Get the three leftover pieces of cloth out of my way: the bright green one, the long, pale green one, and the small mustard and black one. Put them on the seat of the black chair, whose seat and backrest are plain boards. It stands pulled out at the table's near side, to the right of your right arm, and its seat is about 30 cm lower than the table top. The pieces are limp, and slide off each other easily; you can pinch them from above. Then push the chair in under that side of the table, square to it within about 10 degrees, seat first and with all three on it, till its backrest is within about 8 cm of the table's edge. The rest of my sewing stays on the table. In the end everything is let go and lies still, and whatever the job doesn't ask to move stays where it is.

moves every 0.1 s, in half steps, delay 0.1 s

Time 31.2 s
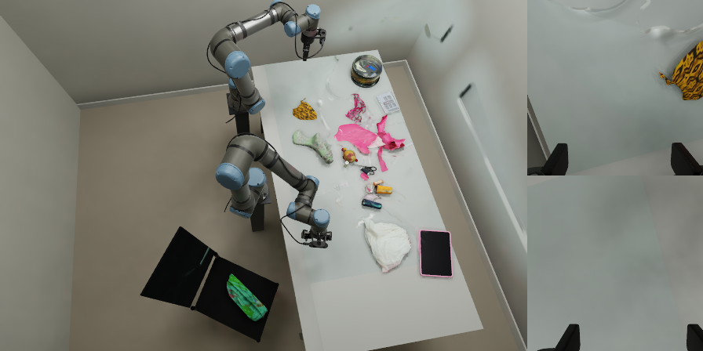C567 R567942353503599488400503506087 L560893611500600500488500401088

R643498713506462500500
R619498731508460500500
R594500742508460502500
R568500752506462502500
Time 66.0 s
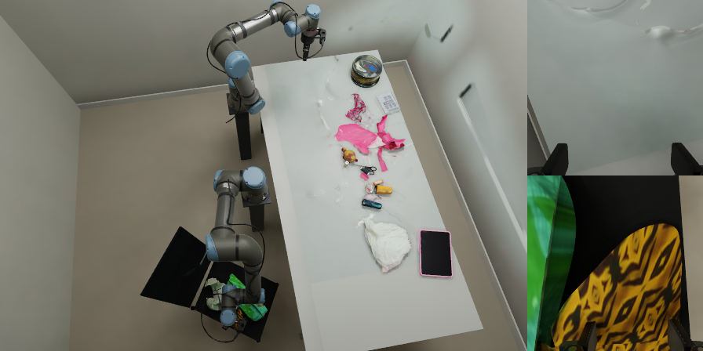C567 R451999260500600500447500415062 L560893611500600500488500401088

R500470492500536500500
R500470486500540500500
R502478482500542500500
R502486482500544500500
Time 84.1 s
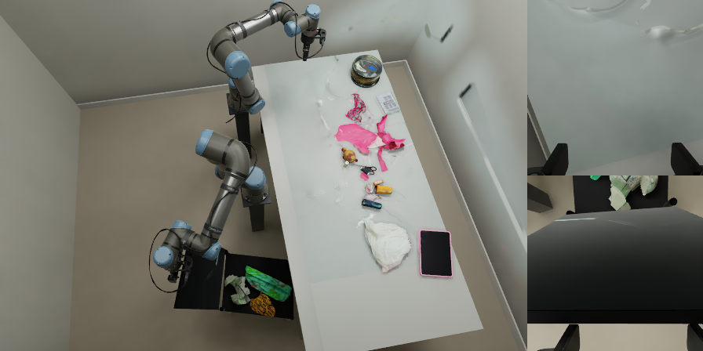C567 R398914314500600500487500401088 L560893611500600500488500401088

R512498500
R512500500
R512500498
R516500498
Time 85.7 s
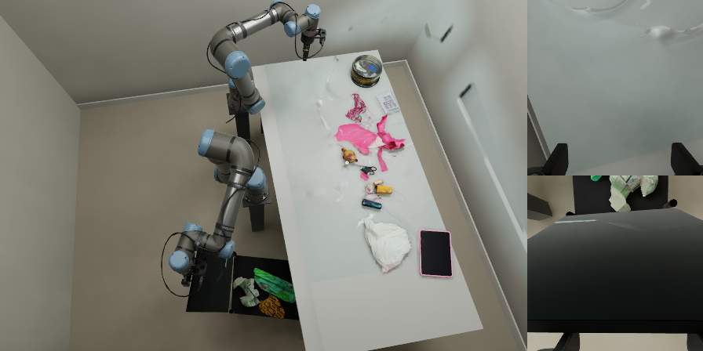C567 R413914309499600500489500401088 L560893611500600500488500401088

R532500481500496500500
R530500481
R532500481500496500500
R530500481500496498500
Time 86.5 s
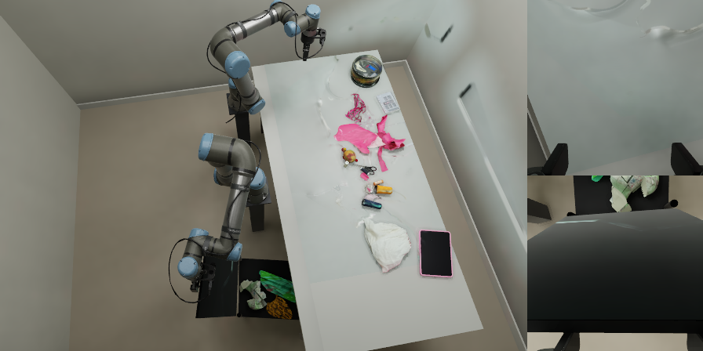C567 R423914303499600500493500400088 L560893611500600500488500401088

R531500477500494498500
R529500479
R531500479500494498500
R531500479
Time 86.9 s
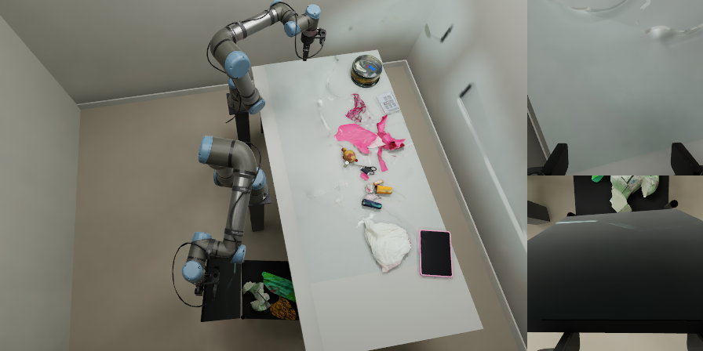C567 R427914299499600500495500400088 L560893611500600500488500401088

R526500481
R524500483500496500500
R526500481
R531500479500494500500
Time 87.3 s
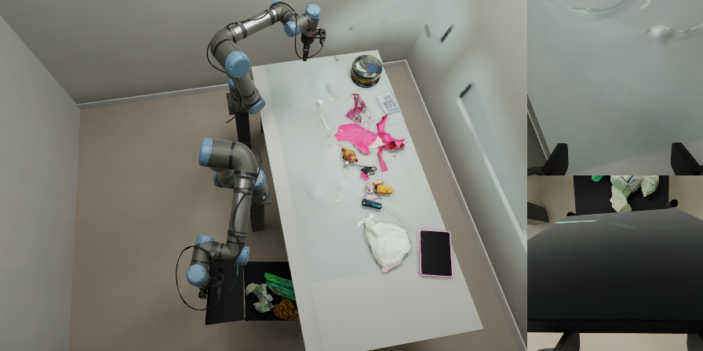C567 R431914296499600500498500400088 L560893611500600500488500401088

R531500477
R531500479500496498500
R531500479500496498500
R531500479
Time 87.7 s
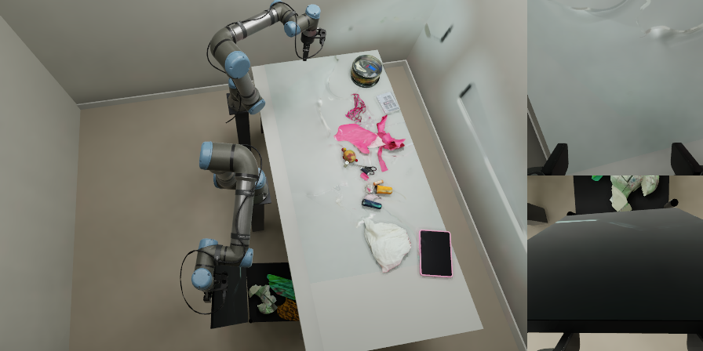C567 R436914292499600500500500400088 L560893611500600500488500401088

R528500481500496498500
R528500483500496498500
R528500483500494500500
R532500481
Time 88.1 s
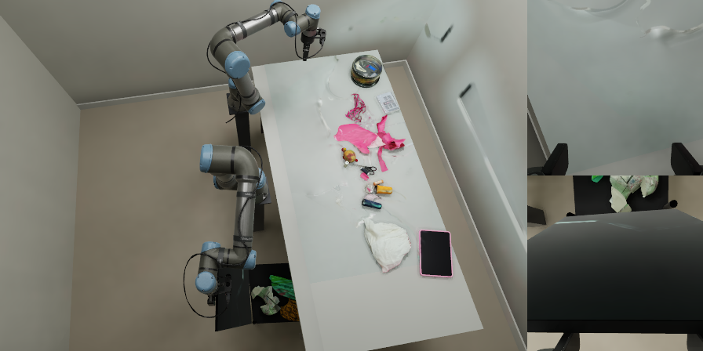C567 R440914289499600500503500400088 L560893611500600500488500401088

R532500481500496500500
R532500481500496498500
R532500481
R532500481500496498500
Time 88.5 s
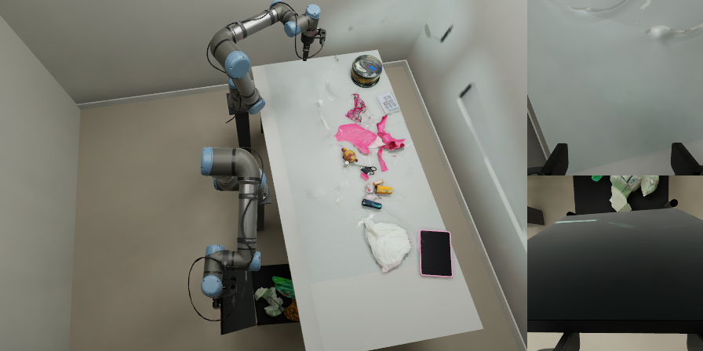C567 R445914286499600500505500400088 L560893611500600500488500401088

R526500485
R528500487500496500500
R530500489
R536500487500496498500
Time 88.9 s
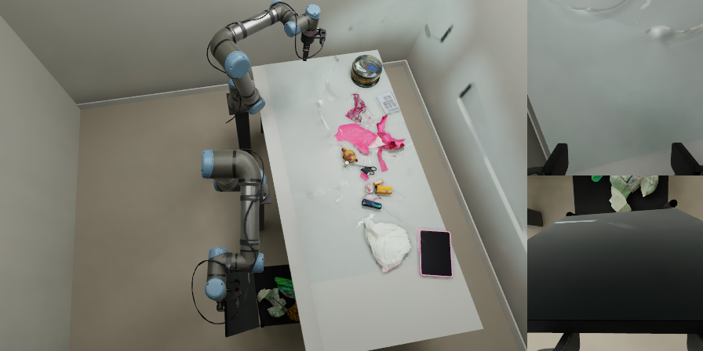C567 R450914283499600500507500400088 L560893611500600500488500401088

R536500487500496498500
R536500487
R536500487500496500500
R534500489
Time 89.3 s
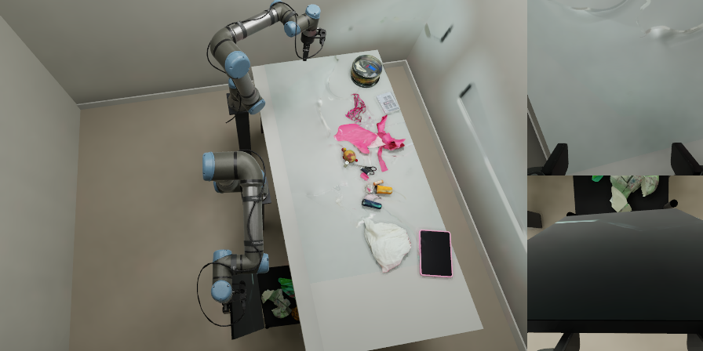C567 R455914281499600500509500400088 L560893611500600500488500401088

R528500491500496498500
R532500495
R534500497
R540500499
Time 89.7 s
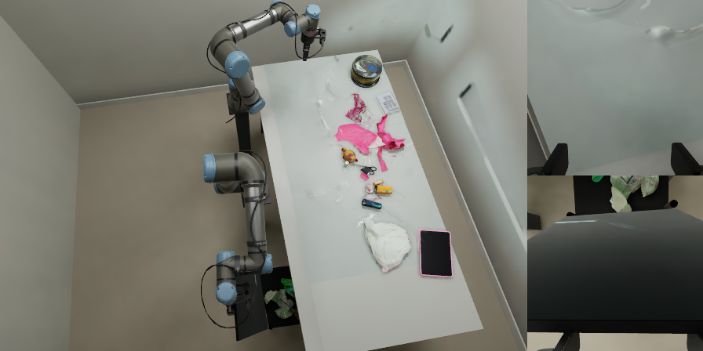C567 R460914279499600500511500401088 L560893611500600500488500401088

R538500503
R536498503500498500500
R538498501
R500500500
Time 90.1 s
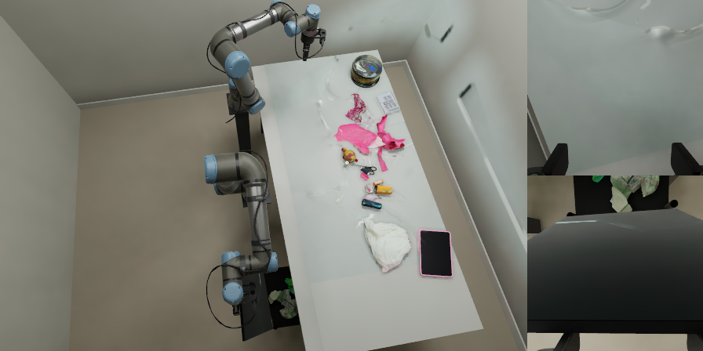C567 R465914279499600500511500401088 L560893611500600500488500401088

R500500500500500500500
R478502501
R490500500
R492500500
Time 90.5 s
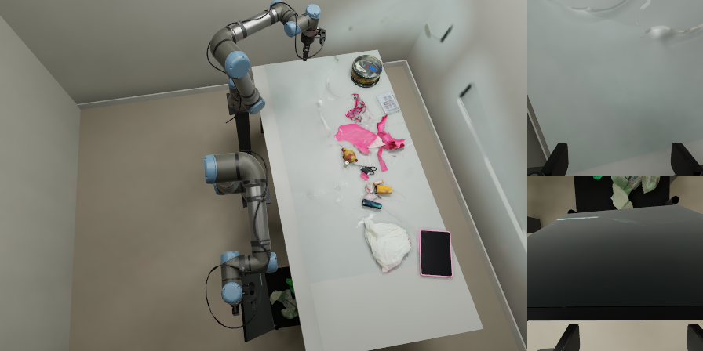C567 R464914279499600500511500401088 L560893611500600500488500401088

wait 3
R506498500
R512498500
R516498500
R514498502
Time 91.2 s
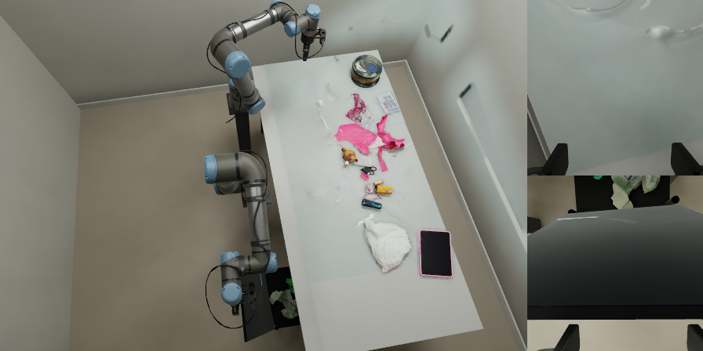C567 R465914279499600500511500401088 L560893611500600500488500401088

R512498502
R512500504
R512500502
R512500504
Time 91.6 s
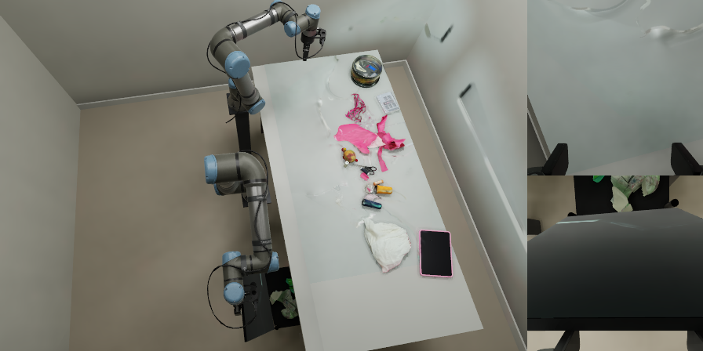C567 R467914279499600500511500401088 L560893611500600500488500401088

R516498502
R522498505
R530500505
R534500507
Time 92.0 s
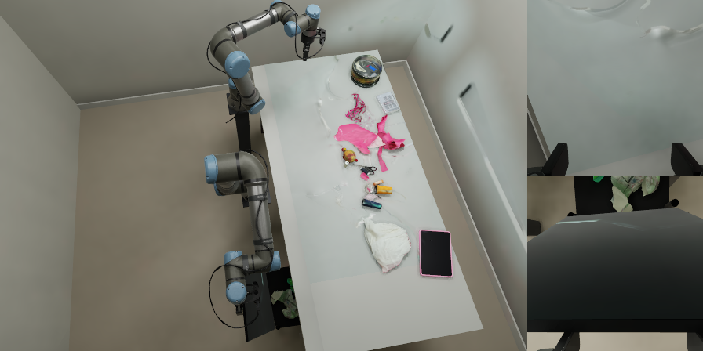C567 R469913280499600500511500401088 L560893611500600500488500401088

R538500505
R500500500
R500500500
R478502497
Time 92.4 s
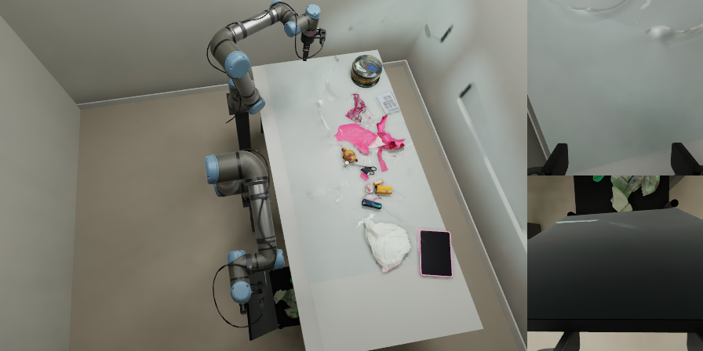C567 R472913280499600500511500401088 L560893611500600500488500401088

R484500498
R494500498
hold
hold
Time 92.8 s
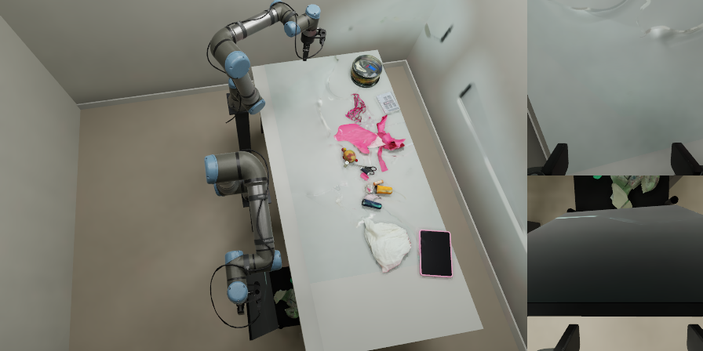C567 R470913280499600500511500401088 L560893611500600500488500401088

hold
R504500500
R508498500500504500500
R510498502
R512498502
R512498502
R512500502
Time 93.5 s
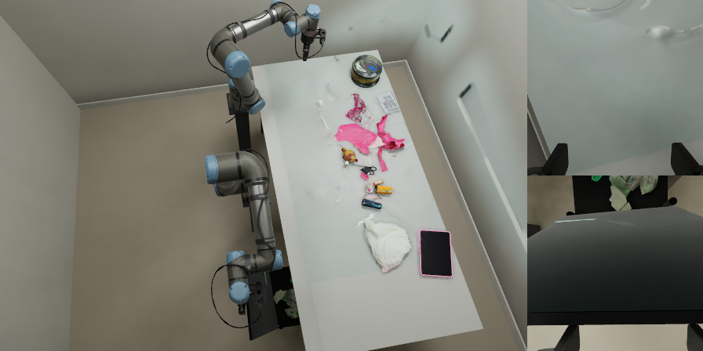C567 R472913280499600500509500400088 L560893611500600500488500401088

R510500502
R510498502
R516498502
R522498503
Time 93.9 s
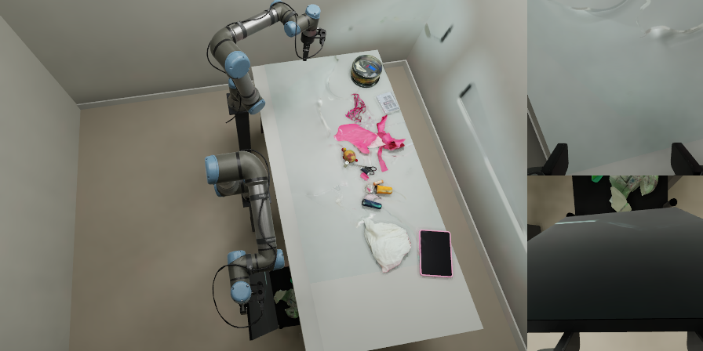C567 R473913280499600500509500400088 L560893611500600500488500401088

R530500505
R534500505
R538498505
R538498503
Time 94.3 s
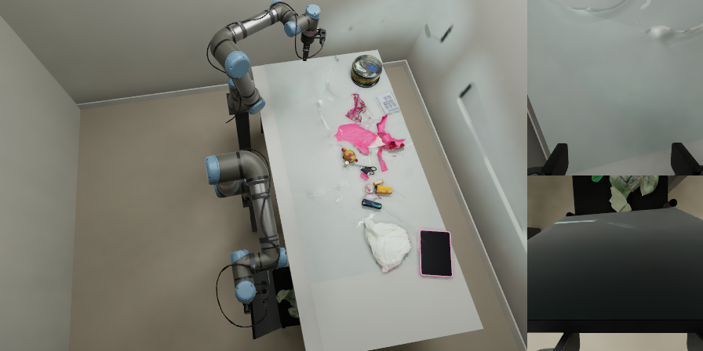C567 R478914281499600500509500400088 L560893611500600500488500401088

R536498505
R538500505
R528498505
R530498503500498500500
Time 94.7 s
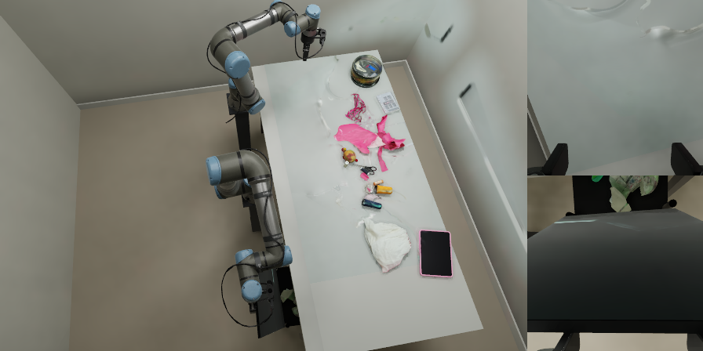C567 R484913281499600500509500400088 L560893611500600500488500401088

R530498505
R538500505
R538500505
R538500505
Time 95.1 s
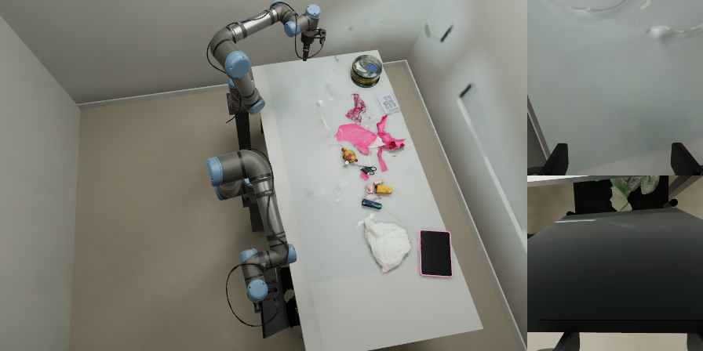C567 R489913282499600500510500400088 L560893611500600500488500401088

R538498505
R528498505
R526498505
R530498507
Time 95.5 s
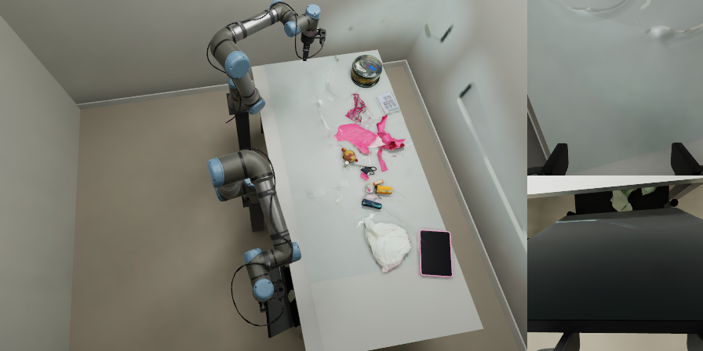C567 R494913282499600500510500400088 L560893611500600500488500401088

R538500507
R538500507
R536500507
R536498509
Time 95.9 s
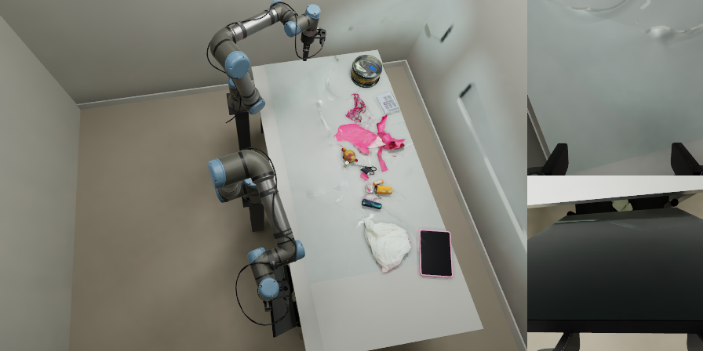C567 R499914283499600500510500400088 L560893611500600500488500401088

R530498507
R506480504
R482464500
R460422495
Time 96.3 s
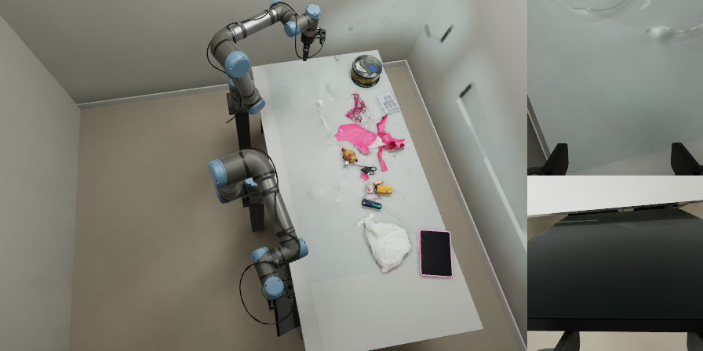C567 R503912284499600501510501400088 L560893611500600500488500401088

R448396493
R462420495
R482466498
hold
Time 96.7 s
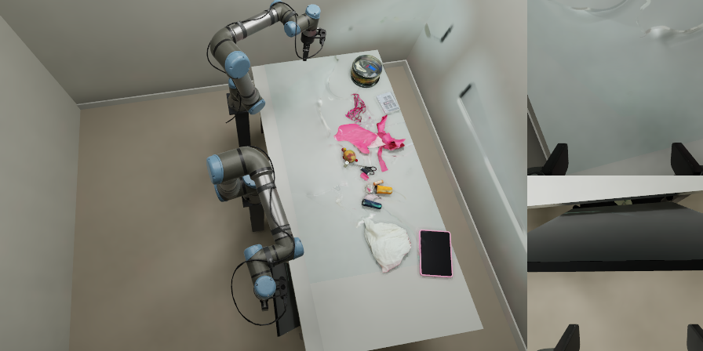C567 R495898283499600500510501400088 L560893611500600500488500401088

hold
hold
hold
hold
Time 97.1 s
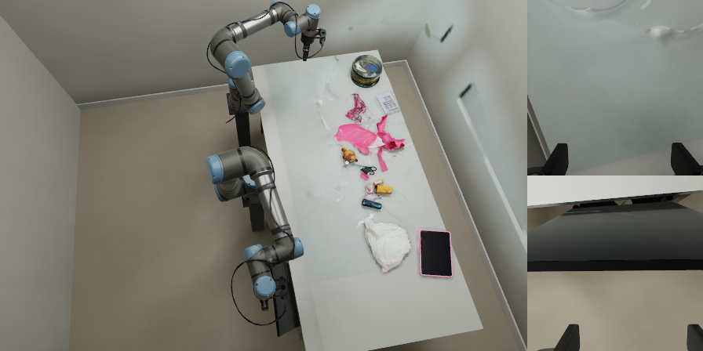C567 R495898283499600500510500401088 L560893611500600500488500401088

hold
hold
hold
hold
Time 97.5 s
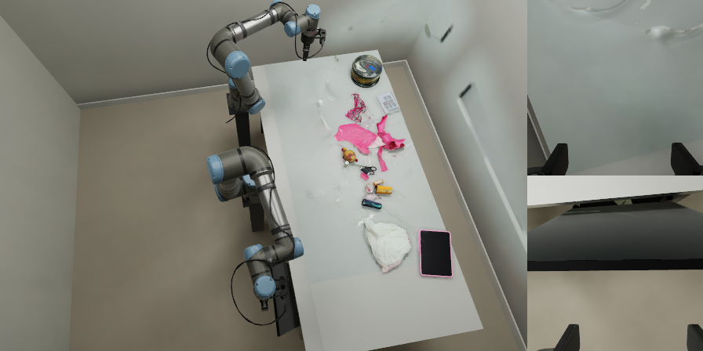C567 R495898283499600500510500401088 L560893611500600500488500401088

hold
hold
hold
hold
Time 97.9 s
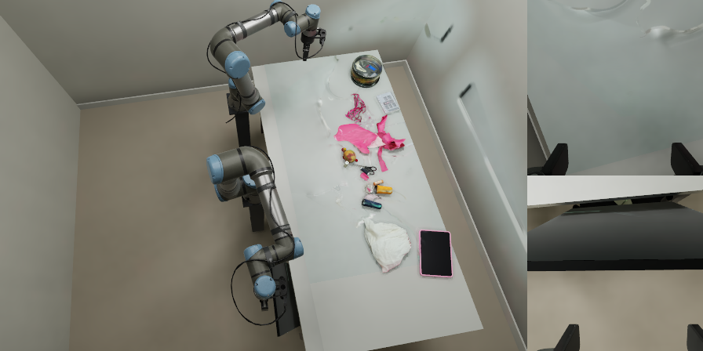C567 R495898283499600500510500401088 L560893611500600500488500401088

done
